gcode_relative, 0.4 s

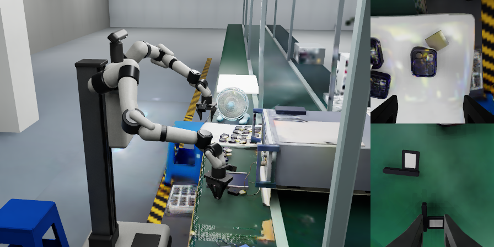R 476 -391 24, 0 0 -100, 85 -53 0, 17. L 398 235 129, 0 0 -100, -98 20 0, 56. Camera 480 -1756 828, -9 93 -34, 100 10 0

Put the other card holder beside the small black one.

T1 G91 G1 X0.0 Y1.0 Z-9.2 A-0.1 B-0.1 C0.0 S14.0
T2 G91 G1 X0.0 Y0.0 Z0.0 A0.0 B0.0 C0.0 S56.4
